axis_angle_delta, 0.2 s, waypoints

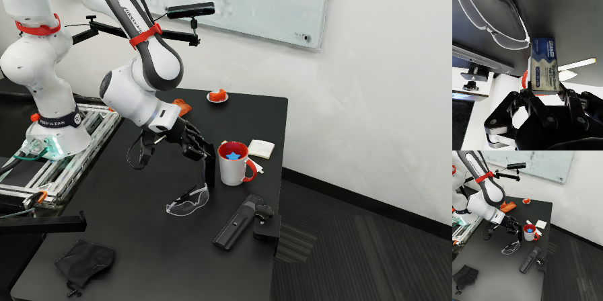R 512 -90 118, 67 23 -71, -32 95 0, 51. Camera 725 -924 819, -15 76 -63, 98 19 0

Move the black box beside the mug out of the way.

position: 0.0 0.1 0.2; rotation: -0.34 0.35 -0.87 0.2; gripper: 1.1
